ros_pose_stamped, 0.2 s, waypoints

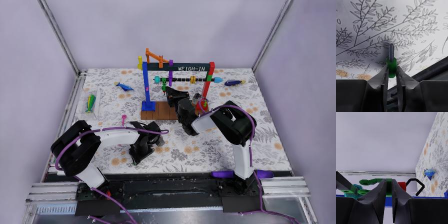R 445 1 172, 99 16 1, 1 1 -100, 10. L 131 157 15, 0 0 -100, -81 -59 0, 12. Camera -199 42 899, 57 -4 -82, -3 -100 2
right_pose: {position: {x: 0.4454, y: 0.0008, z: 0.1716}, orientation: {x: -0.534, y: 0.457, z: -0.461, w: 0.542}}
right_gripper: {position: 0.0097}
left_pose: {position: {x: 0.1310, y: 0.1575, z: 0.0146}, orientation: {x: 0.890, y: -0.455, z: -0.001, w: 0.001}}
left_gripper: {position: 0.0120}

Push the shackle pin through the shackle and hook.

right_gripper: {position: 0.0000}
left_pose: {position: {x: 0.1310, y: 0.1568, z: 0.0368}, orientation: {x: 0.899, y: -0.439, z: -0.002, w: 0.000}}
left_gripper: {position: 0.0000}
